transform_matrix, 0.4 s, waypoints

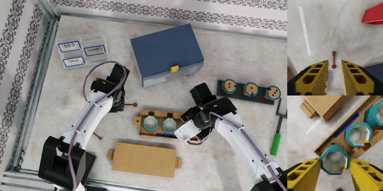R 305 -87 73, -14 16 -98, 69 73 2, 58. L 369 209 53, 7 -2 -100, 99 12 7, 26. Camera 188 83 946, 24 3 -97, 13 -99 0
right matrix: -0.711 0.688 -0.145 0.305 0.669 0.725 0.162 -0.087 0.217 0.019 -0.976 0.073; gripper: 0.058
left matrix: -0.115 0.991 0.073 0.369 0.993 0.116 -0.020 0.209 -0.028 0.070 -0.997 0.053; gripper: 0.026

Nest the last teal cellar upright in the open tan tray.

right matrix: -0.712 0.680 -0.174 0.307 0.664 0.733 0.148 -0.080 0.228 -0.010 -0.974 0.056; gripper: 0.017
left matrix: -0.103 0.991 0.081 0.369 0.994 0.106 -0.024 0.209 -0.032 0.078 -0.996 0.053; gripper: 0.025
